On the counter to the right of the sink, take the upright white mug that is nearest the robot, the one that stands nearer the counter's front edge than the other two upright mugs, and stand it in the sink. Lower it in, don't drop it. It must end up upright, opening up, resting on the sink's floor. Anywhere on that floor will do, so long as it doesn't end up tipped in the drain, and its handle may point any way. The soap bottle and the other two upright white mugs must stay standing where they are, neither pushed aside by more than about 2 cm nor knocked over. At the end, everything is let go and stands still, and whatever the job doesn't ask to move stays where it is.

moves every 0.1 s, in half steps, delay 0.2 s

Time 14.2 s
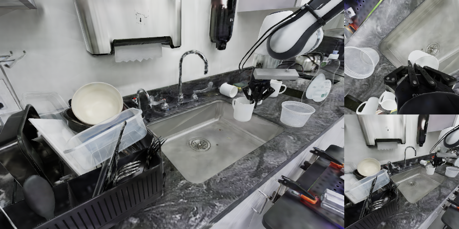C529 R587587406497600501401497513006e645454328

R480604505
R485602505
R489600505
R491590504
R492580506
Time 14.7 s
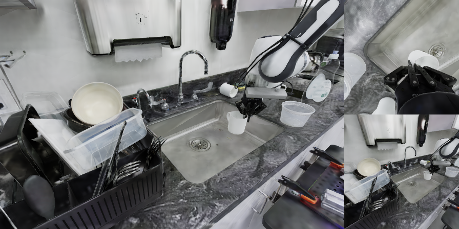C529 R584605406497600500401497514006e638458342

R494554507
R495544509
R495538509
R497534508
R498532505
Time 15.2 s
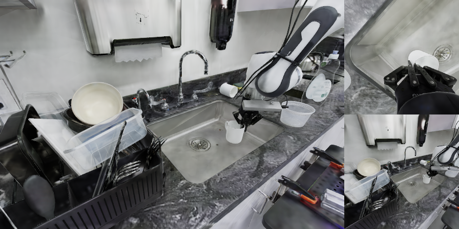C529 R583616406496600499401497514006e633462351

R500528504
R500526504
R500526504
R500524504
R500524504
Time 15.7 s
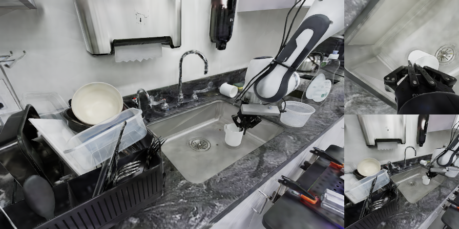C529 R583620406496600499401497514006e631465355

R500518504
R500514504
R500508504
R502506504
R502506504
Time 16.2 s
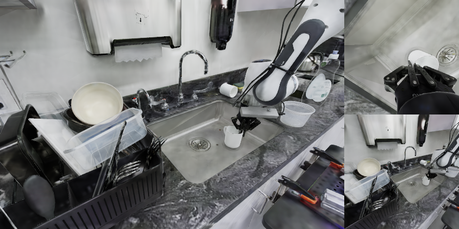C529 R583623406496600499401496514006e629466357

R503506503
R503506501
R504506498
R505504496
R505504496
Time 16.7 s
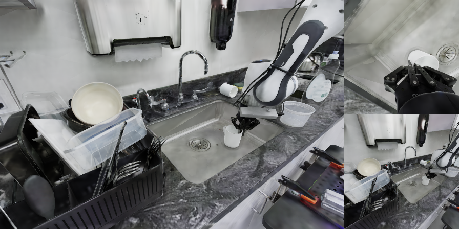C529 R582623407496600501401496514006e629466357

R505504496
R505504496
R505504496
R505504496498500501540
R505502496498500501540
R505502496498500501540
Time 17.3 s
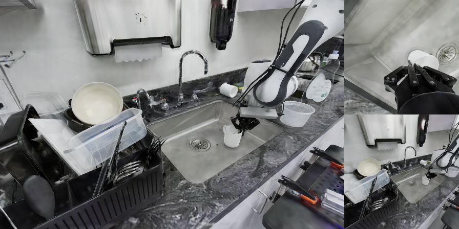C529 R582623407496600501401496514007e628466357

R505498496498500501539
R504484498498500501531
R502472499500500500523
R502438499500500500515
R501404497500500500506
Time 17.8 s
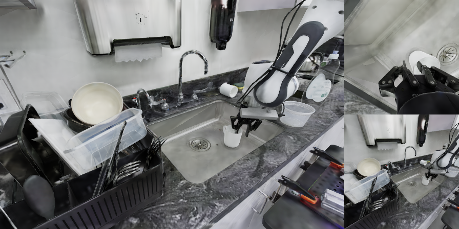C529 R583623407496600501401496515048e629465355

R504364494
R506334489
R509320485
R511316482
R515366480
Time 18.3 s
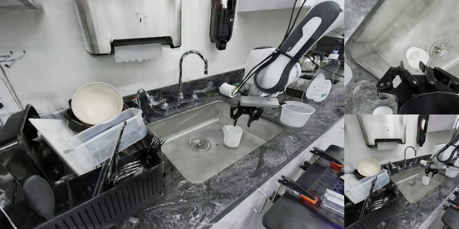C529 R581604409496600502401496516054e635459345

R512418479496494500500
R511464480494494501500
R509490481494494501500
R506498484494496501500
R503496488494496501500
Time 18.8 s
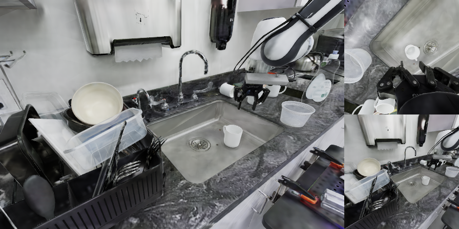C529 R582588408497600503401496516054e643454331

R502492490
R500490496
R499490498
R498490501
R498494501
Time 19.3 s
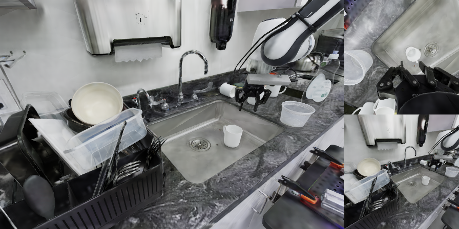C529 R583588407496600500401496515054e643454331

R499498503
hold
hold
hold
hold
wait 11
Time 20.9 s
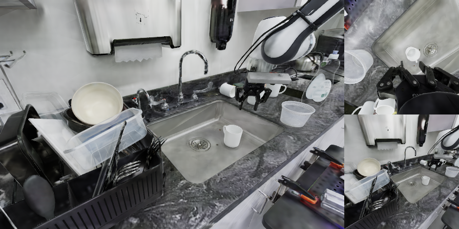C529 R583588407496600500401496515054e644454330

hold
hold
hold
hold
hold
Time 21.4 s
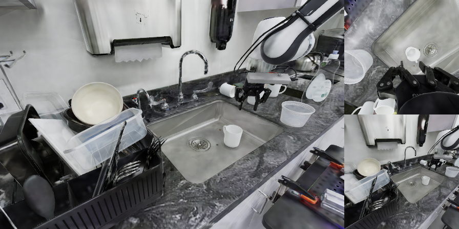C529 R583588407496600500401496515054e644454330

done
